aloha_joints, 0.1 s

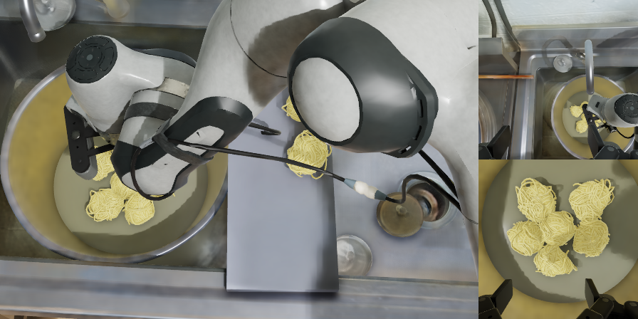R joints 26 55 24 -103 -43 144 -26, 389 147 -114, 1 -8 -100, 97 25 -1, 86. L joints 3 -63 6 -161 3 124 8, 350 355 385, 46 0 -89, -3 -100 -2, 90. Camera -39 -14 950, 38 1 -92, 3 -100 0
[0.049, -1.101, 0.110, -2.802, 0.060, 2.173, 0.134, 1.00, 0.448, 0.955, 0.416, -1.805, -0.750, 2.513, -0.458, 0.96]

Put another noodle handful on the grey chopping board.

[0.049, -1.101, 0.110, -2.802, 0.060, 2.173, 0.134, 1.00, 0.463, 0.994, 0.405, -1.770, -0.750, 2.508, -0.470, 0.96]
